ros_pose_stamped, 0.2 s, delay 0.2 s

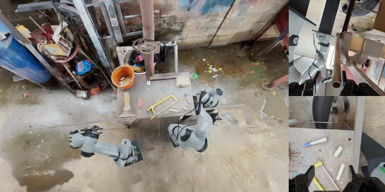R 211 -616 290, 7 19 -98, -97 25 -3, 70. L 306 507 155, -20 -97 -10, 95 -16 -26, 45. Camera 4 -6 1889, 29 -5 -96, -34 -94 -6
right_pose: {position: {x: 0.2109, y: -0.6157, z: 0.2904}, orientation: {x: -0.610, y: 0.786, z: 0.051, w: 0.087}}
right_gripper: {position: 0.0698}
left_pose: {position: {x: 0.3058, y: 0.5069, z: 0.1553}, orientation: {x: 0.509, y: 0.541, z: -0.568, w: 0.353}}
left_gripper: {position: 0.0447}

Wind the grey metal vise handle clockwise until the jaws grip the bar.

right_pose: {position: {x: 0.2109, y: -0.6156, z: 0.2904}, orientation: {x: -0.610, y: 0.786, z: 0.051, w: 0.087}}
right_gripper: {position: 0.0697}
left_pose: {position: {x: 0.3139, y: 0.5044, z: 0.1535}, orientation: {x: 0.506, y: 0.539, z: -0.565, w: 0.366}}
left_gripper: {position: 0.0451}
